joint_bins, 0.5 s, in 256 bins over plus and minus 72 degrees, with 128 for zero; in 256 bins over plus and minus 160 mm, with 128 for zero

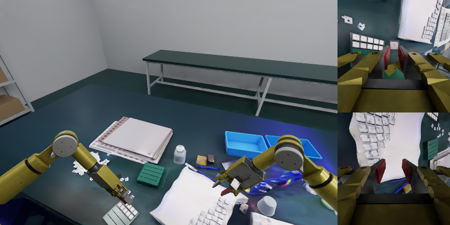R joints -67 72 -128 112 43 -92 85, 459 -223 140, 12 44 -89, 54 72 43, 37. L joints -120 -73 134 -99 -60 91 -25, 414 176 134, -14 -50 -86, -42 -75 51, 19. Torso joints 293. Base. Camera 55 2 809, 83 0 -55, 0 -100 0

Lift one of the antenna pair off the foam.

146 137 109 103 115 107 146 118 124 127 152 125 156 141 125 19 128 128 128 128
